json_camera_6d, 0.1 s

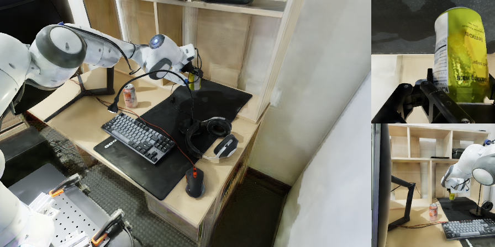R 59 -266 1045, 51 16 85, -74 -42 53, 64. Camera 628, 0 -76 -65
{"arm": {"position": [0.059, -0.266, 1.045], "rotation": [-0.443, 0.892, 0.093, -0.739, -0.422, 0.525], "gripper": 0.064}}

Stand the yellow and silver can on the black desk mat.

{"arm": {"position": [0.089, -0.246, 1.062], "rotation": [-0.468, 0.875, 0.121, -0.711, -0.455, 0.537], "gripper": 0.063}}
